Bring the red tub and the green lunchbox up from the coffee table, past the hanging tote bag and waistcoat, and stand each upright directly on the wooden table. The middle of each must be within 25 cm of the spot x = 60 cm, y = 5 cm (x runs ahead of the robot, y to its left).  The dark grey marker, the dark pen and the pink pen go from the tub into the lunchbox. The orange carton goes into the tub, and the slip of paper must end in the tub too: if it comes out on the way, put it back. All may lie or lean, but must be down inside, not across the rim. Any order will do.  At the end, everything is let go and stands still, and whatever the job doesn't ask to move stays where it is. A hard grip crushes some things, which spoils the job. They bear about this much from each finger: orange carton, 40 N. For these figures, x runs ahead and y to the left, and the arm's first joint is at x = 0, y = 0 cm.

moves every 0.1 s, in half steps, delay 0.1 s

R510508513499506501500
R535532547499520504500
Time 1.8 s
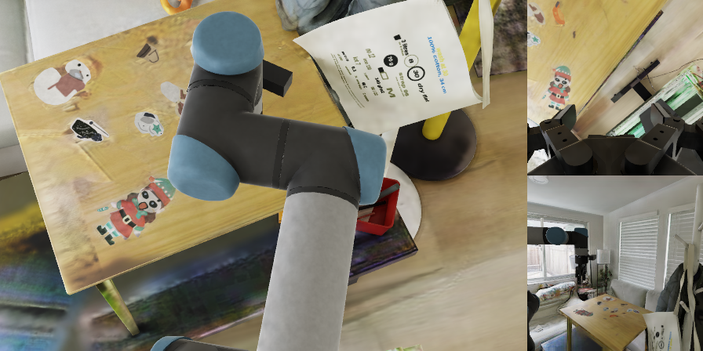C564 R491730366500600500589500455085

R578568591498542510500
R636612636498566516500
R697662662497590523500
R672640631497576520500
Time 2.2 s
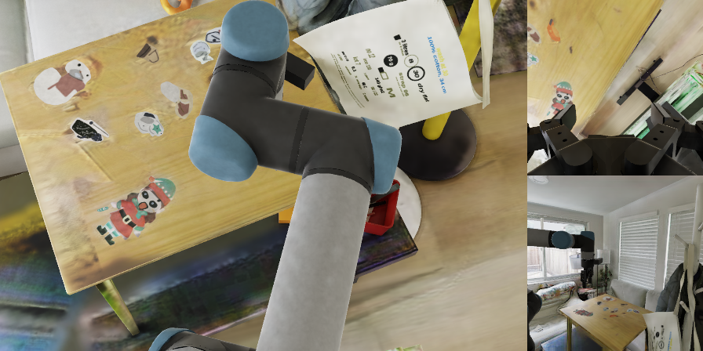C564 R502738379495600500579504439085

R716672624497590523500
R665632580498566518500
R708666570498582521500
R661630544498562516500
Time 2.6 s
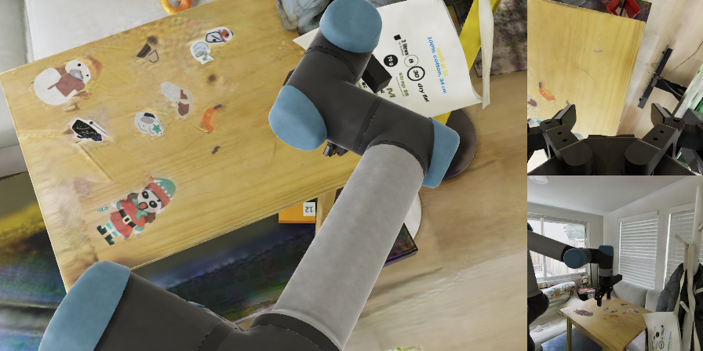C564 R525756393487599502554509416085

R702666532500578520500
R654628515500560514500
R684656499501572518500
R693668480501576521500
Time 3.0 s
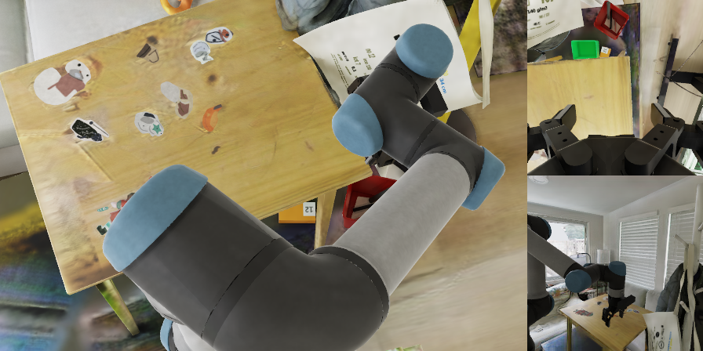C564 R547773398482598507527512404085

R654638478501562518500
R643632466501558516500
R608604467501546513500
R572574474500532508500
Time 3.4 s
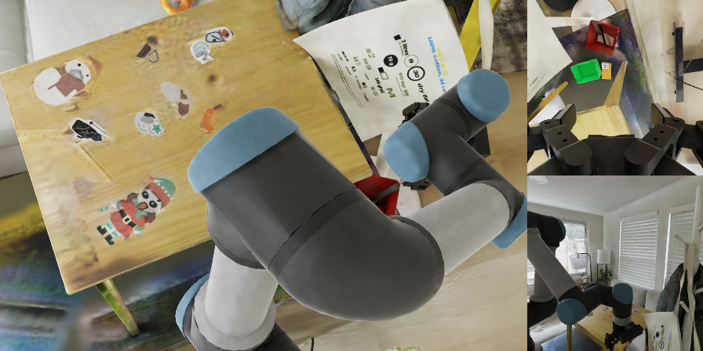C564 R567790395477597513500514401085

R544548482500520506500
R521528488500512506500
R509516492500506503500
R501508496
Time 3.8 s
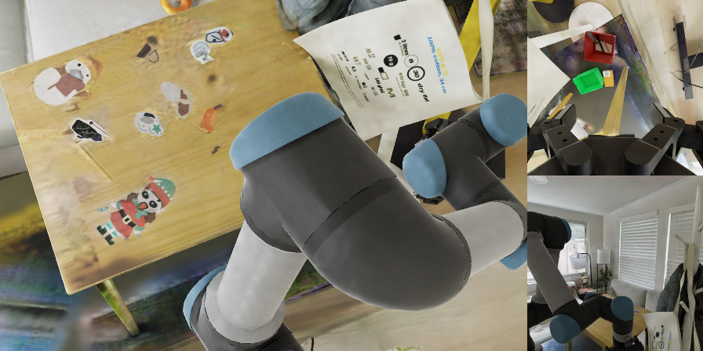C564 R572795394477596515492514401085

R499506496
R497504497
R497504497
hold
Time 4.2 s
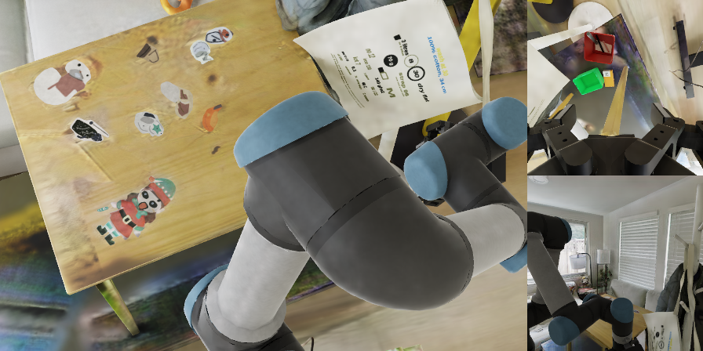C564 R572796393476596516491514401085

hold
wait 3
R506510503
R521544510499504501500
R541594519499510501500
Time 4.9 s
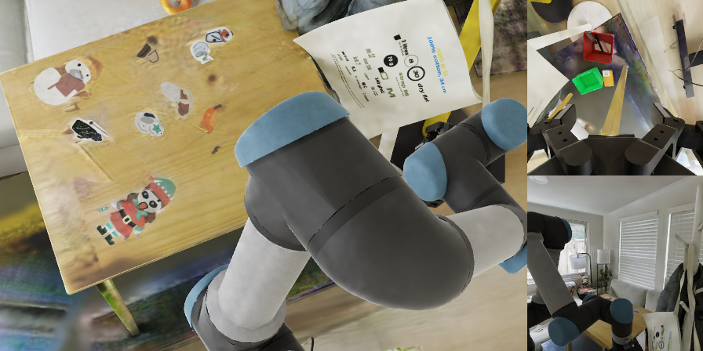C564 R572797393476596515491514401085

R559652523497516503500
R570706523497522503500
R568748518496526504500
R552702511497520503500
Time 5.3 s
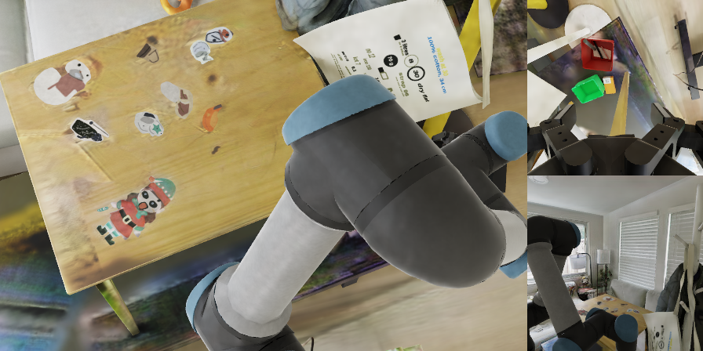C564 R579816396476596516484512402085

R538714502496522504500
R526710492497520503500
R516702487496520501500
R509668486496516501500
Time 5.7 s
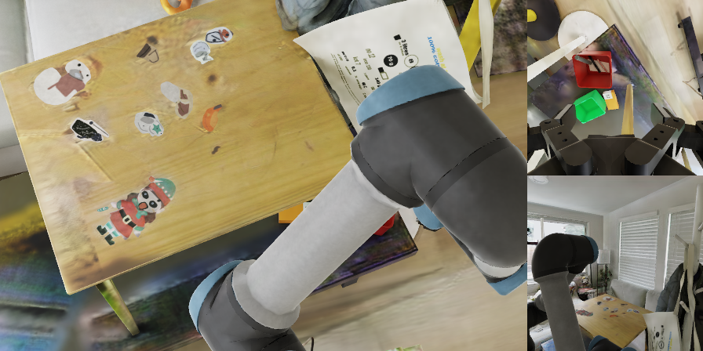C564 R584842396476596516475510404085

R503616489499512501500
R501570493499508501500
R501536496
R501518499
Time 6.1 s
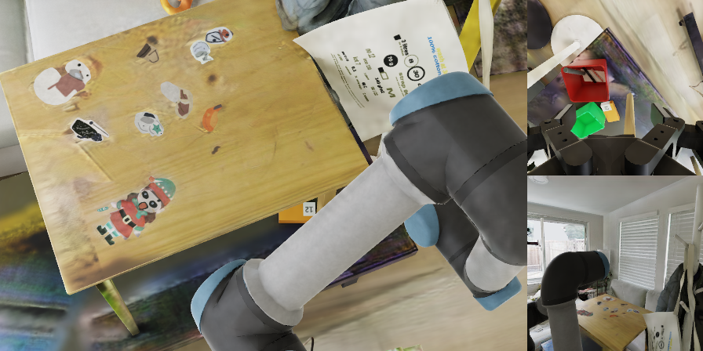C564 R584856394476596516470509405085

R503508500
R504504501
hold
hold
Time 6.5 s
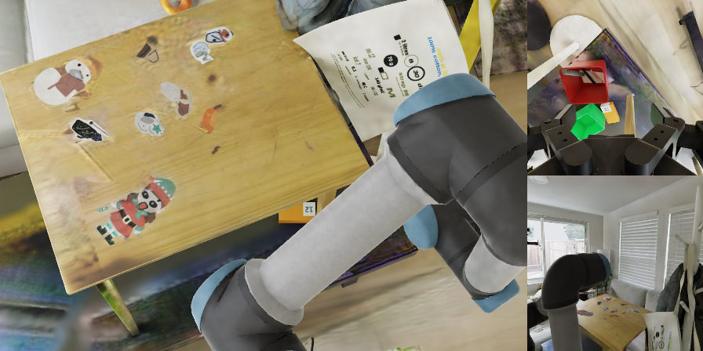C564 R584857394476596517470509405085

hold
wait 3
R494518508500498497500
R481570535499494493500
R460640567497490486500
